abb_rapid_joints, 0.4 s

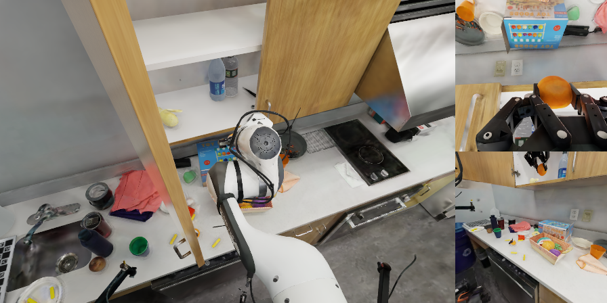R joints -7 -16 10 -116 5 143 -3, 633 55 555, 69 6 -72, -8 100 0, 45. Camera 91 159 1174, 62 -9 -78, -15 -99 0
MoveAbsJ [-6.5,-16.5,10.2,-115.5,5.4,143.3,-3.2], vmax, fine, tool0;
g_MoveTo 45.4;

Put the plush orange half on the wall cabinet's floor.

MoveAbsJ [-5.4,6.2,11.1,-84.1,0.4,136.1,-2.2], vmax, fine, tool0;
g_MoveTo 4.6;
